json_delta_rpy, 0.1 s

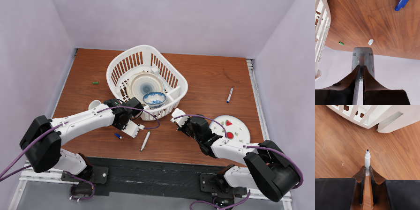R 269 -130 49, 69 47 -56, 71 -57 40, 8. L 251 227 123, 39 33 -86, -88 42 -23, 8. Camera -122 -12 906, 49 2 -87, 7 -100 1

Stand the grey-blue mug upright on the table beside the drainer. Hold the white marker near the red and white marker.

{"right": {"position": {"x": -0.8, "y": 5.7, "z": 1.6}, "rotation": {"roll": 1.2, "pitch": -0.9, "yaw": -0.6}, "grip": 0.00}, "left": {"position": {"x": -1.7, "y": 0.1, "z": -4.7}, "rotation": {"roll": 0.8, "pitch": 0.5, "yaw": 0.0}, "grip": 0.00}}
